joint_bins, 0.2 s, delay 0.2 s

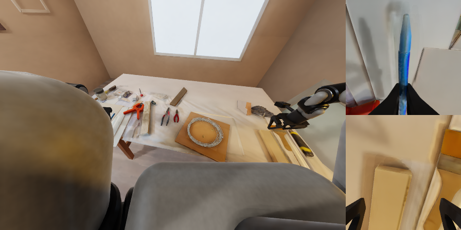R joints -50 87 -55 -89 73 57 -16, 386 -512 77, 16 0 -99, 0 -100 0, 77. L joints -55 74 -61 -84 -101 -52 6, 450 447 58, 24 0 -97, 4 100 1, 7. Torso joints 699. Base. Camera 64 60 502, 70 0 -72, 1 -100 1

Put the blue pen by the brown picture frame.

128 128 128 128 128 128 128 217 126 128 128 128 129 128 128 0 128 128 128 128
